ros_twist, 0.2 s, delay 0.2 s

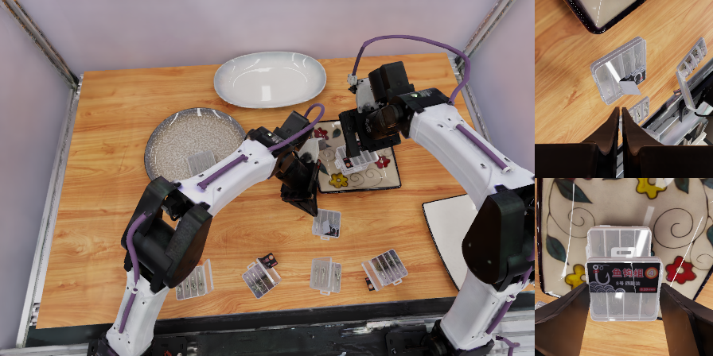R 435 -192 89, 35 14 -92, 30 -95 -3, 65. L 296 -73 56, -16 -59 -79, -25 -75 61, 0. Camera 50 43 795, 40 -1 -91, -2 -100 0

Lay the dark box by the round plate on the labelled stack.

right_twist: {linear: {x: -0.001, y: 0.000, z: -0.030}, angular: {x: 0.00, y: 0.01, z: 0.00}}
right_gripper: {position: 0.051}
left_twist: {linear: {x: 0.001, y: -0.003, z: 0.000}, angular: {x: 0.00, y: 0.02, z: 0.00}}
left_gripper: {position: 0.000}
